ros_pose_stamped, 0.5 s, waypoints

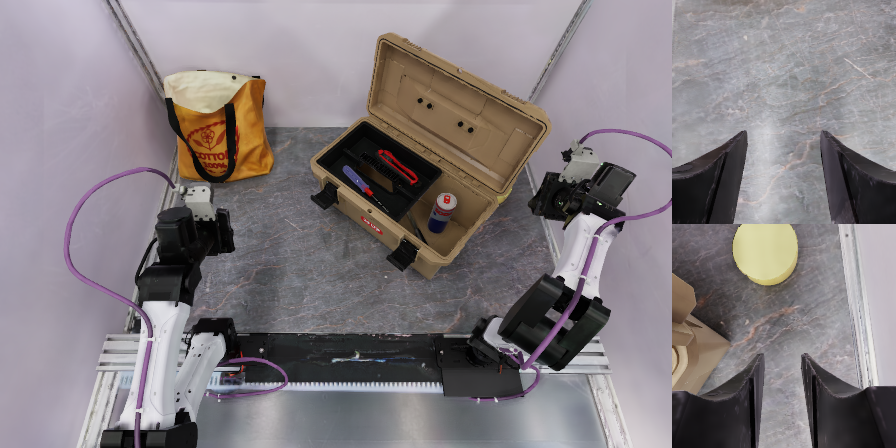R 316 -451 194, 77 -1 -64, -9 -99 -9, 30. L 229 310 213, 84 2 -55, 2 -100 0, 56. Camera -166 9 954, 49 3 -87, 1 -100 -3
right_pose: {position: {x: 0.3156, y: -0.4513, z: 0.1935}, orientation: {x: -0.903, y: 0.061, z: -0.424, w: 0.023}}
right_gripper: {position: 0.0301}
left_pose: {position: {x: 0.2287, y: 0.3096, z: 0.2126}, orientation: {x: -0.879, y: -0.006, z: -0.476, w: 0.006}}
left_gripper: {position: 0.0561}

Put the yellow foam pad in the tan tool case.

right_pose: {position: {x: 0.3766, y: -0.4856, z: 0.1662}, orientation: {x: -0.898, y: 0.111, z: -0.421, w: 0.062}}
right_gripper: {position: 0.0186}
left_pose: {position: {x: 0.2288, y: 0.3096, z: 0.2129}, orientation: {x: -0.879, y: -0.005, z: -0.477, w: 0.005}}
left_gripper: {position: 0.0564}
